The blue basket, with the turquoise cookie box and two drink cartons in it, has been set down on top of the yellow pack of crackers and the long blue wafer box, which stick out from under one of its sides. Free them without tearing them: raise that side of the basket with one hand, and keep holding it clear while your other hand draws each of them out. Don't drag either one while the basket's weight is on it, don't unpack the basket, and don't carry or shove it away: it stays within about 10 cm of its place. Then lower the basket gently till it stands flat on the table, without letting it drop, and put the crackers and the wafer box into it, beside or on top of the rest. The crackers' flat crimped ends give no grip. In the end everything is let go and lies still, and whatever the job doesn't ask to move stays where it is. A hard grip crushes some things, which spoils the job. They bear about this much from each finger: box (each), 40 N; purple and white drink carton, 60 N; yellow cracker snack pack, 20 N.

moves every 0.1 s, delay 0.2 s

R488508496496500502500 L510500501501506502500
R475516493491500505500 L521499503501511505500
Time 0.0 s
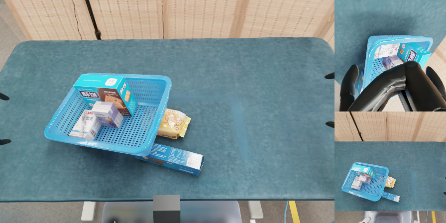C555 R596611330438562549489432573100e618558250 L395625328555571543490454588099e381553253

R461526488485501508495 L536498505502519508493
R453532486482501510495 L544498506502524510493
R448535485481501511500 L549498506503526512493
R447535485480501511500 L551498507503527512500
R446535484480501512496 L553498507503528512494
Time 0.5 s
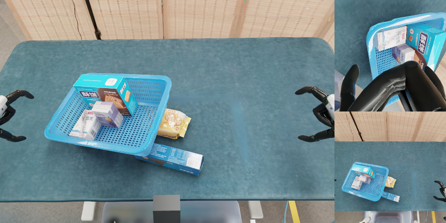C555 R577624324431563534498451587098e618559251 L413624330556578527526452584093e382552260

R446536484480501512495 L552498507503529513500
R446536484480501512500 L552498506503529513494
R446535484481500512500 L551498507503528513500
R446534485481500512500 L552498507503528513493
R445533485481501511500 L552498507503528513495
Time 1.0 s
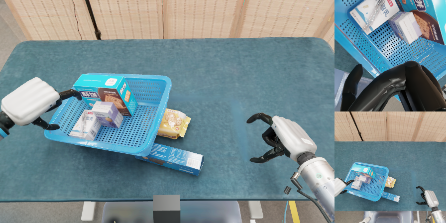C555 R553640317420558517506480598093e616569255 L437623333548587507568458561083e386547273

R454527488484501510494 L552498507503528513494
R462522490487501509494 L551497507504528513500
R481511495493500504500 L552497508504528513494
R493503498 L552498508504528513500
L551498507504528512494
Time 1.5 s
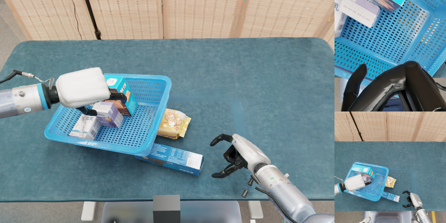C555 R530654311412547502507509599086e609583262 L466622337525596492596476513069e400538292

L549498507504527511500
L539498506504522509500
L531499503503517507500
L515501501501509504500
L506500500501503501500
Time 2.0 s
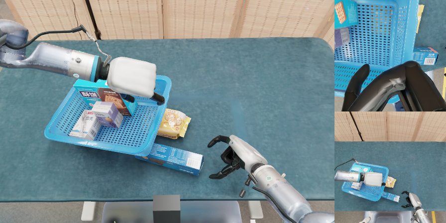C555 R530654311412547502507509599086e609584263 L487621340504599490596493473063e418535305

hold
hold
hold
hold
L503511499
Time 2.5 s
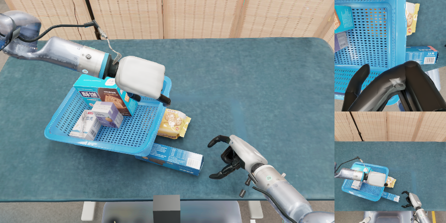C555 R530654311412547502507509599086e609584263 L489621339503600491595494471063e422537307

L506521498
L507528495
L507527497499501500500
L505522497
L504518498
L502511499500500501460
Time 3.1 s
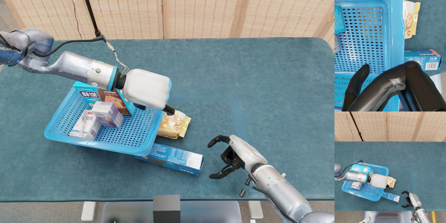C555 R530654311412547502507509599086e609584263 L492632338503600491595494470063e423543308

L500505499500500501460
L500501499500500500466
L500500500500500500485
hold
hold
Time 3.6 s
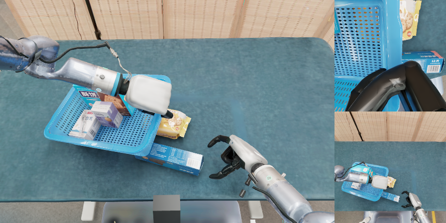C555 R530654311412547502507509599086e609584263 L492635338502600491595495470008e424546309

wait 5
L497494501499500497497
L494488502499500495497
L492486502499500494497
L491486502498500494497
L491486502498500494497
L491486502498500493497
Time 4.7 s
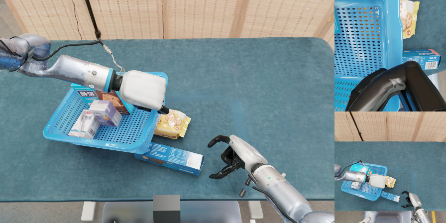C555 R530654311412547502507509599086e609584263 L489630339509599488595487470008e422547308

L495492501499500496497
L499497499
L501500499
hold
hold
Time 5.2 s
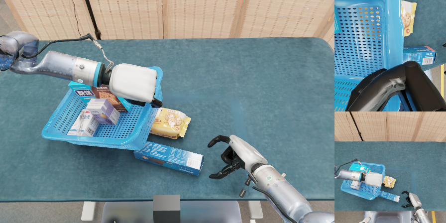C555 R530654311412547502507509599086e607586263 L487626340514598487594482471008e419549308

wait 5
R491510503500503500500
R483520505500506500500
R478521505500506501500
R480518506500505500500
R483513506
R485510505
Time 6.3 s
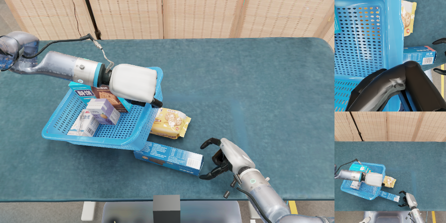C555 R523662314412547509514509599086e601595263 L487626340514598487594482471008e419549308

R492505503500500500460
R497502501500500500460
R500501500500500500460
R500501500501500500460
R499500500501500500463
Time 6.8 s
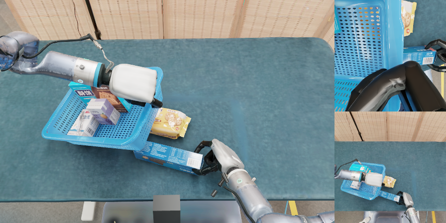C555 R520664315412547509515509598042e596600263 L487626340514598487594482471008e419549308

R499500499500500500463
R500500499500500500463
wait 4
R514500501500498500490
R527499501500496500490
R541498505500493499490
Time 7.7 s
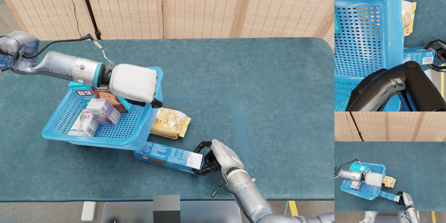C555 R521664315411546508514509599042e599596264 L487626340514598487594482471008e419549308

R543498507500490499490
R546500516501487497490
R543500520501485498490
R542500525501484498490
R541500526501484497490
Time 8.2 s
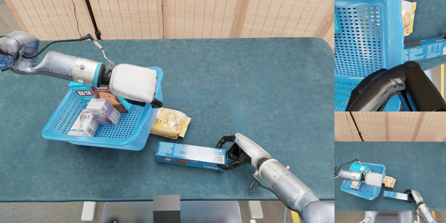C555 R542663320410544494498510600042e609578268 L487626340514598487594482471008e419549308

R540500525502484496490
R538501523502484496490
R532502517502487497490
R526502512502491498490
R512502503501495500490
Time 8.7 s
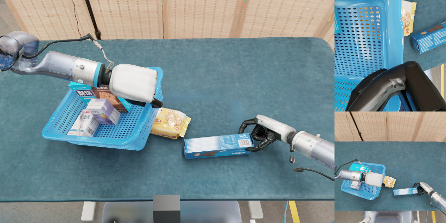C555 R563663333415546475476509597042e608569276 L487626340515598487594482471008e419549308

R503501501
R497500500
hold
hold
R499500500500500500535
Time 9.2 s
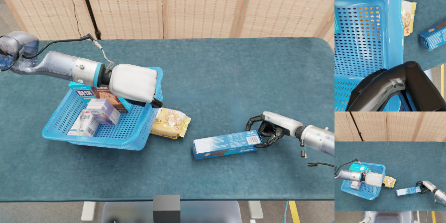C555 R566664333416547472472509596042e606571279 L487626340515598487594482471008e419549308

R499500500500500500535
R499500500500500500527
R500500501500500500507
hold
hold
hold
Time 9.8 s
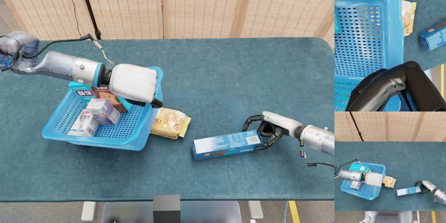C555 R565664333416547471472508596064e607568278 L487626340515598487594482471008e419549308

R503484501500501499505
R505467501500502498505
R487466513502508493512
R471476522503513489511
R469485512499510496507
R471492514499511497511
R474501511500509494511
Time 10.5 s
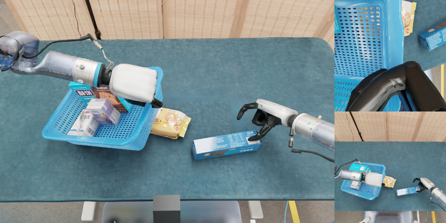C555 R557652338419556482483508598072e608558279 L487626340515598487594482471008e419549308

R455500517500513495507
R470503511499510495500
R458503512500511493509
R449506517502515488509
R428503511502516488510
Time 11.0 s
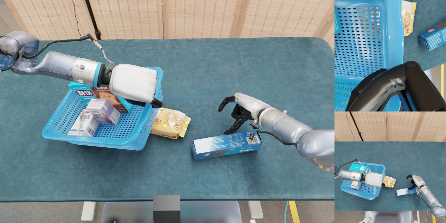C555 R542653346427568496501507600084e594561291 L487626340515598487594482471008e419549308

R430503505502517487507
R442503501502514489506
R453503497501510491505
R477501499500506495500
R490500498
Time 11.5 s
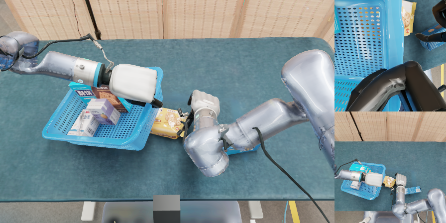C555 R512655350444581515527500596092e559574306 L487626340515598487594482471008e419549308

R502500501
hold
hold
R489504503
R477508504
R473513502
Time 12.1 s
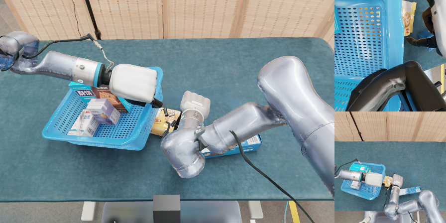C555 R509656350446582517529500596092e549577305 L487626340515598487594482471008e419549308

R479515501
R485515502
R487514502
R492508501500499500493e489500497
R496503499500499500493e493496500
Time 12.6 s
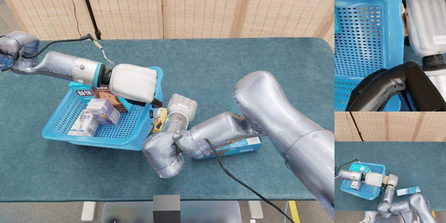C555 R500662352445582516529500596092e541580302 L487626340515598487594482471008e419549308

R500500500500500500487
R501499502501500500487
R501499502501500500487
R501499501501500500487
R500500501500500500487
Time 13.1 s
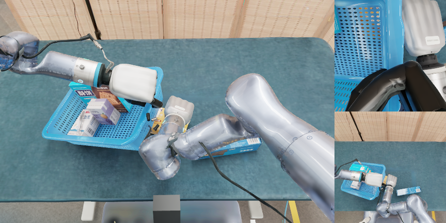C555 R498663351445582516528500596076e539581302 L487626340515598487594482471008e419549308

R500500501500500500487
R500500500500500500487
R500500500500500500493
R500500500500500500493
R500500500500500500493
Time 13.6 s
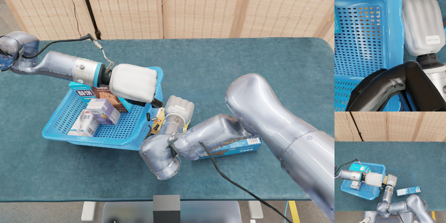C555 R498663351445582516528500596068e539580302 L487626340515598487594482471008e419549308

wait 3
R515499502
R531498505
R545496509
R549495509
R551488507
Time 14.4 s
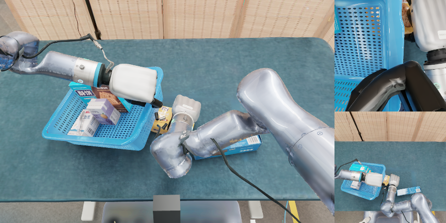C555 R508662353445582516528500596068e548577304 L487626340515598487594482471007e419549308

R551481505
R550472505
R549468504
R543470504
R537474503
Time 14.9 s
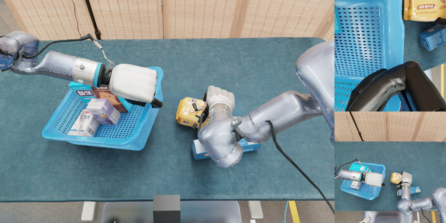C555 R532652355445582516528501596068e568567306 L487626340515598487594482471007e419549308

R520486501
R507495501
R498501499
hold
hold
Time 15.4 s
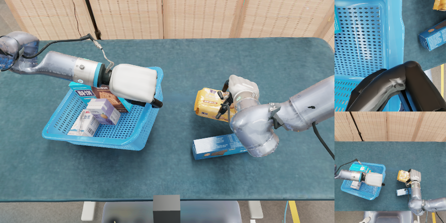C555 R542645355445582516529500596068e579557304 L487626340515598487594482471007e420548308

R499499496500494500490 L506509498501500504498
R499498492500487500490 L511517497502500507498
R501495488500480500490 L513522496503500510498
R502493485500475500490 L512523496503500510498
R502493483500472500490 L511524497503500510498
R502493482500470500490 L511525498503500510498
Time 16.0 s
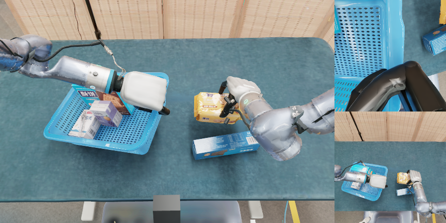C555 R540644351442582501502500600068e587552299 L492634338504599490595494470007e424546309

R502493481500469499490 L510526497503500511498
R504493481501469498490 L509526497503500511498
R503494481501469498490 L506523498503500509498
R501494485502473498490 L504520499503500508498
R506498488501480497490 L501512500502500505498
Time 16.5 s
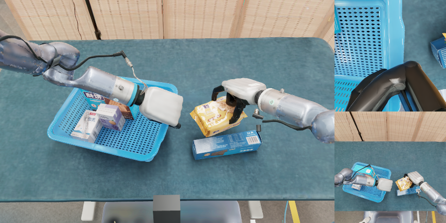C555 R539639342447580472452499588068e601544287 L497646336488599495595510470007e431546311

R507498486502476496490 L500508500501500503498
R505497483503470496490 L500509501501500504498
R499493481503466497490 L501510501501500504498
R498492481502467498490 L501510501501500504498
R497494485501475500490 L499506501
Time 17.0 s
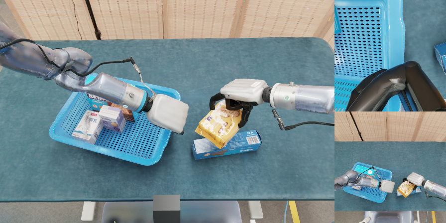C555 R541637334465581453420500560068e601541287 L499650336481598497594517470007e434547312

R497496487501481500490 L498503501
R497498493500490500490 L498501502
R498499497500497501490 L498501502
L498501501
L498501501
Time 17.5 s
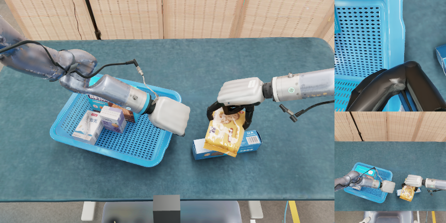C555 R540635330480582447407500536068e594540293 L499652336480598497594519470007e436547312

L498501501
L498501501
L499501501
L499500501
hold
L499500501501500500540
L499500501501500500540
L499500501500500500539
L500500500500500500520
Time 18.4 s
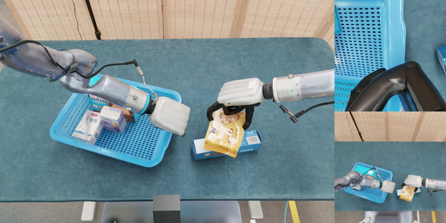C555 R540635329479582447407500536068e595541293 L499652336479598498593519470032e436547312

L500500500500500500511
L500501499500500500505
hold
hold
hold
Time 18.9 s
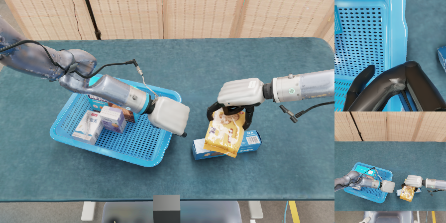C555 R540635329479582447407500536068e595541293 L499652336479598498594519470049e434544311

hold
L500484500
L500467500
L489451502501497498500
L476445501502493497500
R490488503 L454460501503487495500
R480475505 L439477501503483494500
R458479511 L428488499501480494500
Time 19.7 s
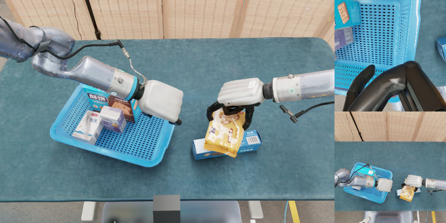C555 R539634329479582446407500536068e593540294 L490631336484599499597515479049e424531304

R442492515 L431485499502481493500
R432498514 L432485498502481492500
R432500514 L432486498502481492500
R432500514 L431487498502481493500
R432500514 L431487499503481493500
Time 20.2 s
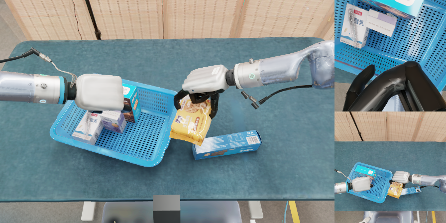C555 R515629335479582447407499536068e583536299 L459625335495600499600505509049e403526289

R439510513e463519516 L430486500503481493500
R446520510e465528514 L430486499503481493500
R469535505 L431486499503482493500
R484541502 L432487498503482493500
R496545500 L444489498503485495500
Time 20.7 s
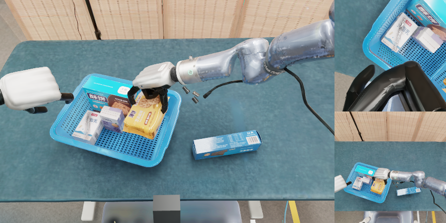C555 R483635342479582447407499536068e565546307 L421618335509599505590490543049e392527275

R499544499 L455492498502488496500
R501540498 L477495499501494497500
R502537498 L492499500
R501528498
R501522497
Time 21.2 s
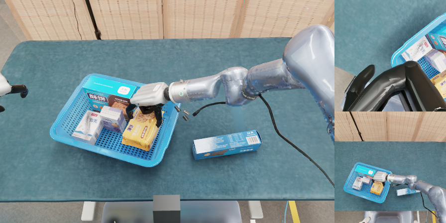C555 R482656343478582447407499537068e559563308 L403614335514599510580483557049e388531269

R500511499
R501505499
hold
hold
hold
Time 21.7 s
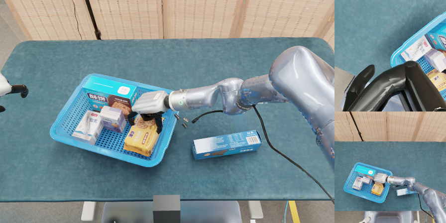C555 R482661342479582447407499536068e557569307 L403614335514598510580483557049e388531269

R501501500500500499532
R501500500500500499532
R501500500500500499518
R501500501500500500505
hold
hold
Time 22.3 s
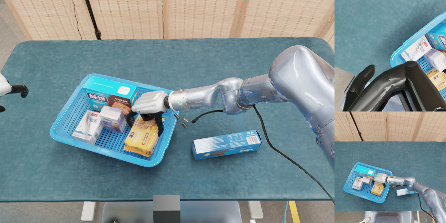C555 R482661342479582447407500536087e558569307 L403614335514598510580483557049e388531269

hold
R500486499
R500472499
R500451505
R501440506
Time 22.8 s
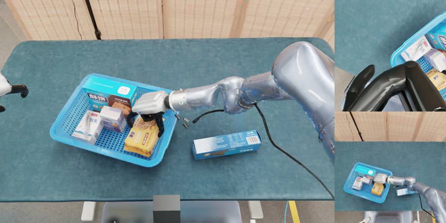C555 R483658341480581446407500536088e560566307 L403614335514598510580483557049e388531269

R518446502501510500496
R537459498502518500500
R540488489497521499495
R539493499497520500500
R550498494496525502500
